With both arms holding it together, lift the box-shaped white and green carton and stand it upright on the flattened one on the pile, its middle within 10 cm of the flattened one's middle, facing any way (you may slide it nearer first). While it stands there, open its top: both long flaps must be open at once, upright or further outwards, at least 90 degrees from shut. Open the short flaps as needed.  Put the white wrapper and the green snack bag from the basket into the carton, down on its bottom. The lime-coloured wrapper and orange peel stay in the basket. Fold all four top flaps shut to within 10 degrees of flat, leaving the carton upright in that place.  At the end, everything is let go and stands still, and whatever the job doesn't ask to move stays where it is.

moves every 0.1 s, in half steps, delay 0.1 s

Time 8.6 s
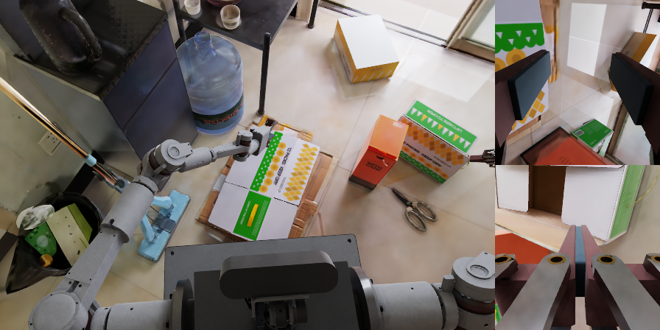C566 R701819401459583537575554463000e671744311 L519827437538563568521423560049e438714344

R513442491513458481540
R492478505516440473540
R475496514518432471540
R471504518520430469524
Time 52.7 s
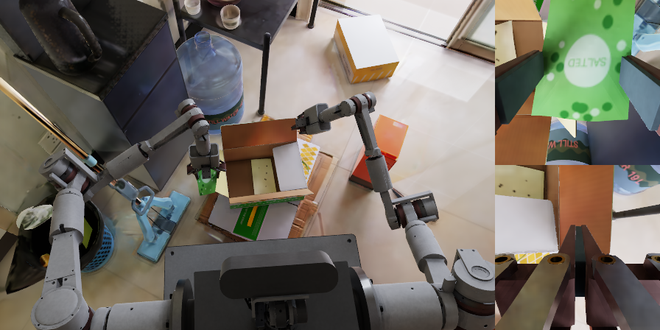C566 R534796419465588531487462592000e603768330 L463796374494600501401494488059e390730338

L609524538508500507500e625518513
L608528532508500507500e628520503
L606532528506500504500
L579546522504500504500
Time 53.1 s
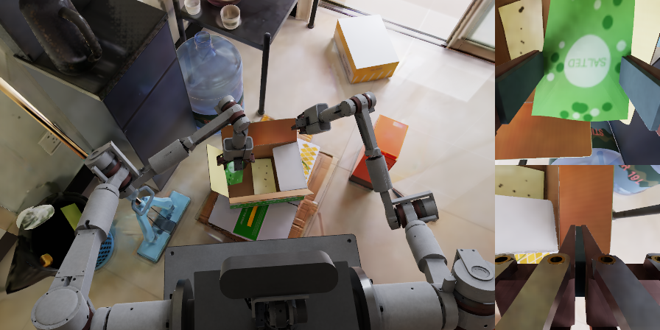C566 R534796419465588531487462592000e603768330 L485801384489599507401490487059e415731341

L549562518504500502500
L519582509
L496596506e516546477
L488600505e510546475
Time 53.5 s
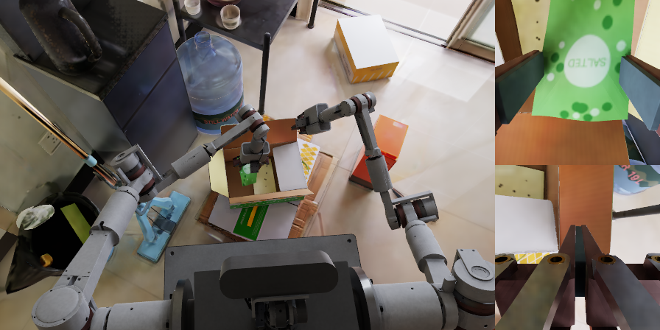C566 R534796419465588531487462592000e603768330 L493819388487599510402489487059e428736338

L488602503
L486602505
L486600505
L490588503
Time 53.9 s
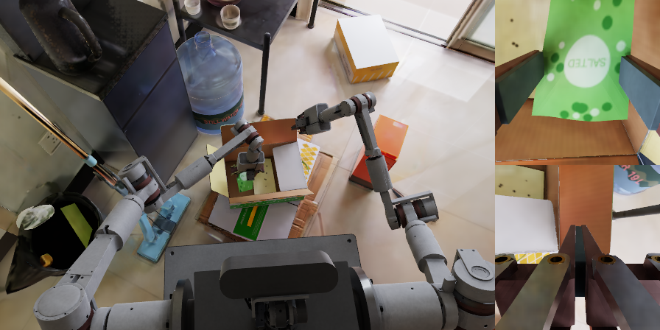C566 R534796419465588531487462592000e603768330 L491838390488599510402489486058e430743334

L490578503
L494560502
L494544500
L496528500
